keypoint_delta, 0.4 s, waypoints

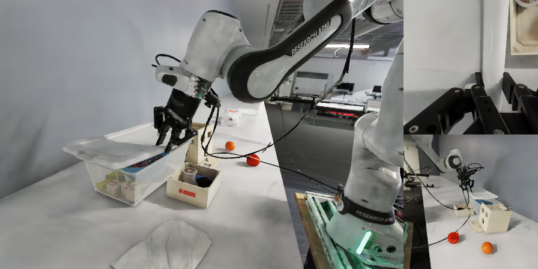R -88 194 513, -36 92 17, 81 40 -43, 28. Camera 362, 2 29 96, 100 -8 0

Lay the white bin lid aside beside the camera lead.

R546479451516507491470486516
